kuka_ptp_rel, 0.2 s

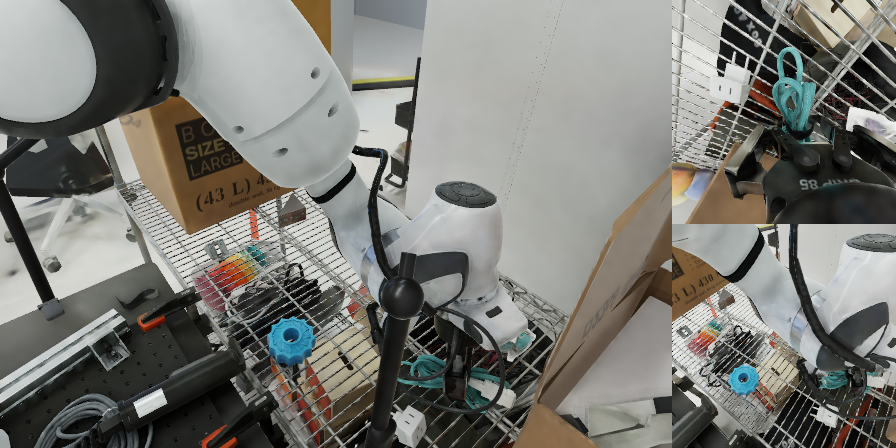R joints -15 50 -4 -99 -5 156 43, 639 -237 22, 7 -11 -99, 82 57 0, 67. Camera 253 -435 626, 47 64 -61, 81 -59 0

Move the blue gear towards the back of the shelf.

; hold
